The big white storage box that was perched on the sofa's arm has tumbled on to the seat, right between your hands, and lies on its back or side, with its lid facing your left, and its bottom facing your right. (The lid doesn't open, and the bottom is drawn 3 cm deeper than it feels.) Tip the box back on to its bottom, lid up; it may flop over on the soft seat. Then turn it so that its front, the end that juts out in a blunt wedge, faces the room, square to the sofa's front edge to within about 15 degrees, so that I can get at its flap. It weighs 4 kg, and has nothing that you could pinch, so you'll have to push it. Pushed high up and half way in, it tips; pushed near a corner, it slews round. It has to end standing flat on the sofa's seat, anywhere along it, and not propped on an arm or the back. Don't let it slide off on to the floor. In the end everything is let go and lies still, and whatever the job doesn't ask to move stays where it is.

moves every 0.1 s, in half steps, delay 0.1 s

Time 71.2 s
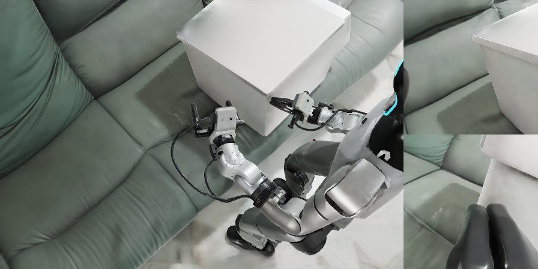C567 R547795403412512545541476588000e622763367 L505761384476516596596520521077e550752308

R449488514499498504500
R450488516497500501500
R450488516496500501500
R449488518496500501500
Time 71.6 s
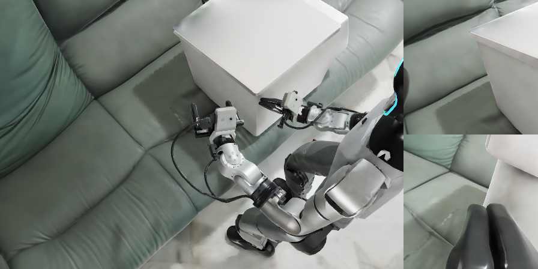C567 R539796403410514542539479590000e616764369 L505761384476516596596520521077e550752308

R450486521497500501500
R450486523497500501500
R451484525497502501500
R452486528496502499500
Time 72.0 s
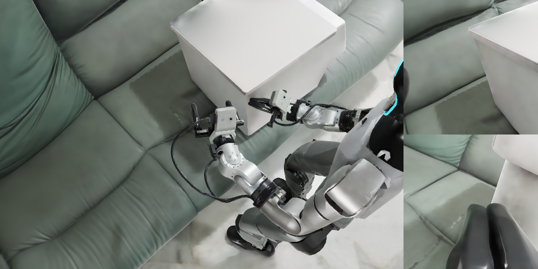C567 R532797403410518539536482591000e609763371 L505761384476516596596520521077e550752308

R453484530496504499500
R454484535496504499500
R454482535495504496500
R455482537495504496500
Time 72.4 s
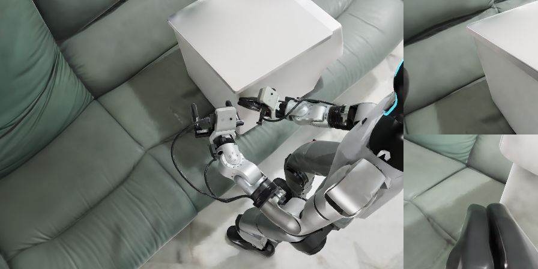C567 R524797404410523536533485593000e603762373 L505761384476516596596520521077e550752308

R480480514487500506500
R508486494482498515500
R543490498485500518500
R556492505492498518500
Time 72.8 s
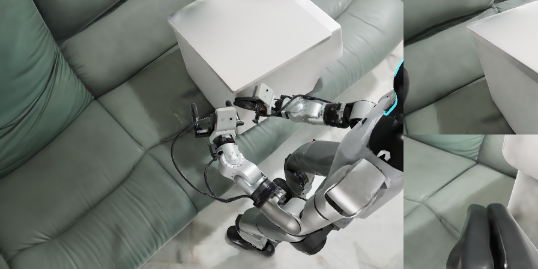C567 R523798403409526533533495594000e602761374 L505761384476516596596520521077e550752308

R565490514496500518500
R541484516502502513500
R541486523503506510500
R551490530504508506500
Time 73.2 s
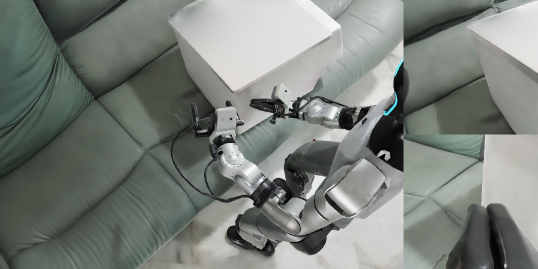C567 R534800404408522532533501594000e611763372 L505761384476516596596520521077e550752308

R569498539505510504500
R544490530504506506500
R543488534504508506500
R554492538505510504500
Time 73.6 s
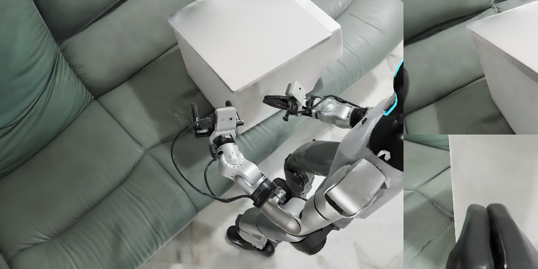C567 R544801407409522536537501593000e617763371 L505761384476516596596520521077e550752308

R571496546506512500500
R546490537506508502500
R546488539506508500500
R555490543506510500500
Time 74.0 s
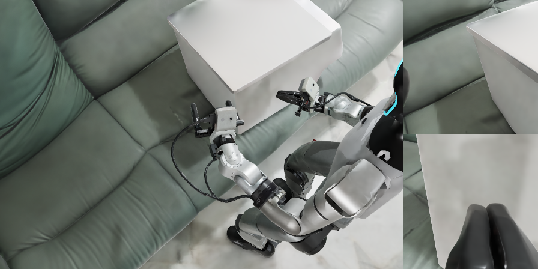C567 R554802412411522541542500591000e622763371 L505761384476516596596520521077e550752308

R571494550508514496500
R550490539506510500500
R552490539507510498500
R559490544508512496500
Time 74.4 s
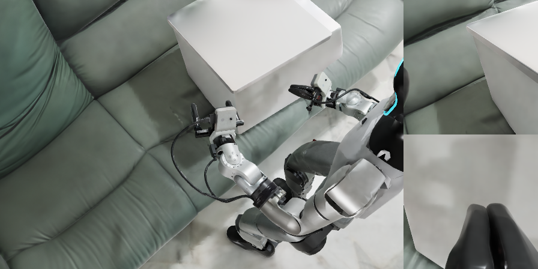C567 R564803417414524546546497589000e627762371 L505761384476516596596520521077e550752308

R575492554509516493500
R553490542508512496500
R553486544508512496500
R562488547506512494500
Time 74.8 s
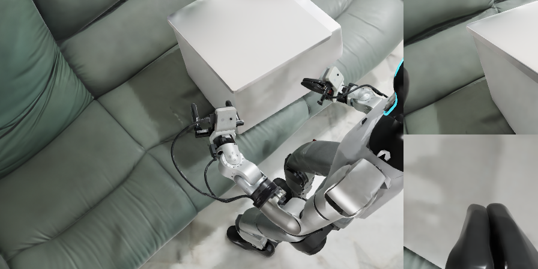C567 R574803423418525552552493585000e631760372 L505761384476516596596520521077e550752308

R578490555508516490500
R557490543506512494500
R556490545506514494500
R564488552507514492500
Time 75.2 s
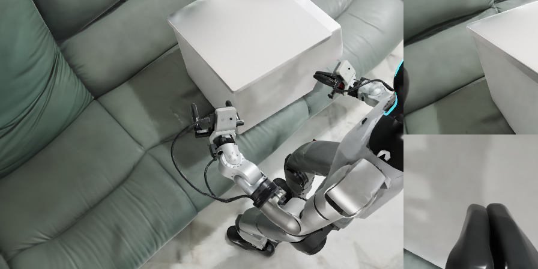C567 R584802429423528557556489582000e634759373 L505761384476516596596520521077e550752308

R578486561508518490500
R558488548507514492500
R558484548507514492500
R564482552508516490500
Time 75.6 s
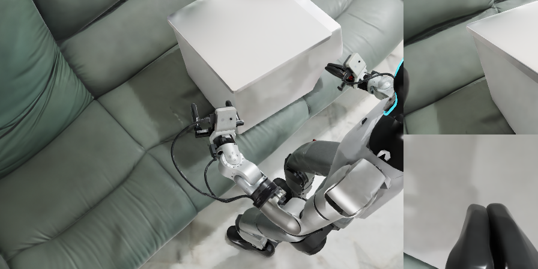C567 R593802435428531563561485578000e636757375 L505761384476516596596520521077e550752308

R579478564508520488500
R560484546505516491500
R556482553505516491500
R556478564505518491500
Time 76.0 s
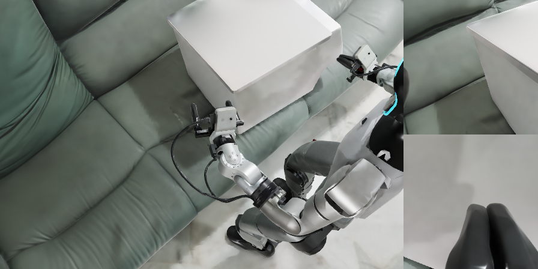C567 R603801442435533568566479573000e638755378 L505761384476516596596520521077e550752308

R566474578507522487500
R552478558505516491500
R540480563503518492500
R532478573501520492500
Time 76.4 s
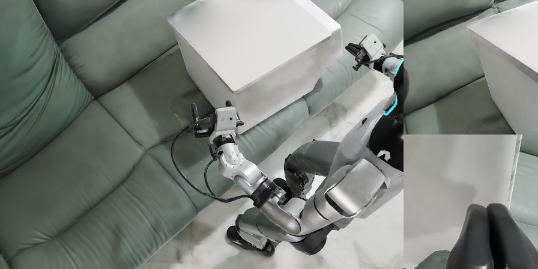C567 R610799451443536574570475567000e637753382 L505761384476516596596520521077e550752308

R531476581499522491500
R530480566499520491500
R516490550496518492500
R504492542494514494500
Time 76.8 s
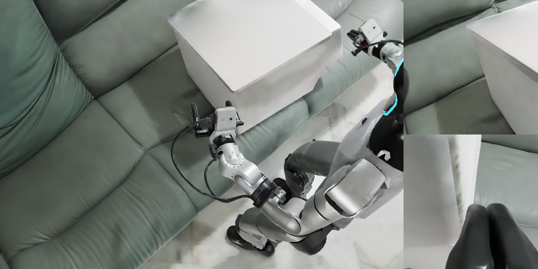C567 R612797462452539578576474560000e633752389 L505761384476516596596520521077e550752308

R498494537493512495500
R499492534495510496500
R503494529497510497500
R503492527498508495500
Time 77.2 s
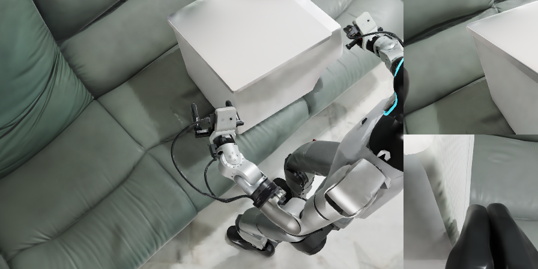C567 R610797466457544579579476557000e630751392 L505761384476516596596520521077e550752308

R503490527498508495500
R502488526499506496500
R502488526499508497500
R505488521501506496500
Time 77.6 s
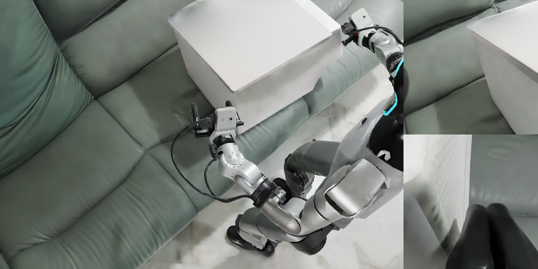C567 R608798469460547579581478555000e627750395 L505761384476516596596520521077e550752308

R509488516
R510486514
R508482513
R505480515
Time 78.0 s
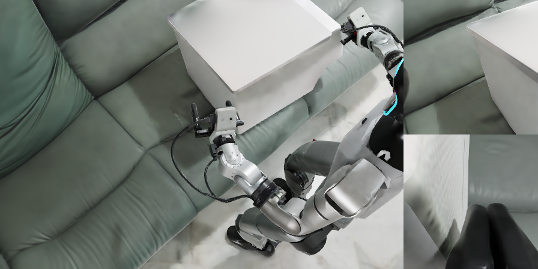C567 R608799469461549578581478554000e626749396 L505761384476516596596520521077e550752308

R505480515
R504486512
R506492506
R503496503
